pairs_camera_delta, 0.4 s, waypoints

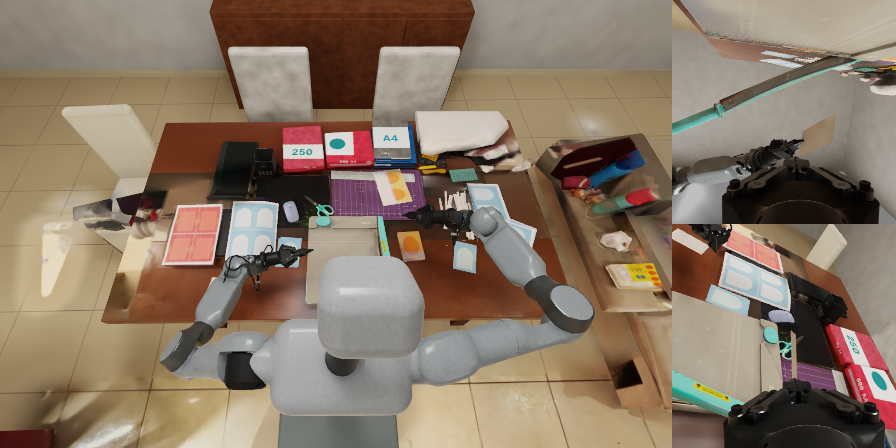R 256 -34 1298, -74 -8 67, 8 -100 -3, 2. L -92 99 1301, 97 -21 9, -22 -79 57, 0. Camera 1398, 0 -49 -87

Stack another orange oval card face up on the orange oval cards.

R: position x=+79 y=+9 z=+102 rotation rx=+17.2 ry=+18.3 rz=+3.7 grip=-2 | L: position x=-113 y=+18 z=+34 rotation rx=-18.3 ry=-17.9 rz=-6.1
